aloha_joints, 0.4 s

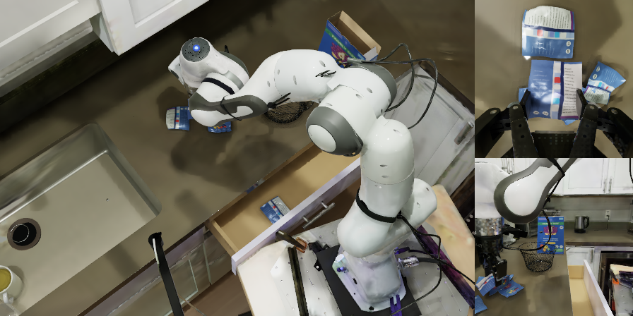R joints 11 19 18 -117 -15 139 -36, 549 281 63, 11 -3 -99, 96 -26 11, 62. Camera -312 486 1575, 40 -15 -90, -34 -94 0
[0.197, 0.329, 0.309, -2.034, -0.262, 2.431, -0.620, 0.70]

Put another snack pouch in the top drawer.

[0.248, 0.107, 0.311, -2.281, -0.244, 2.513, -0.213, 0.24]
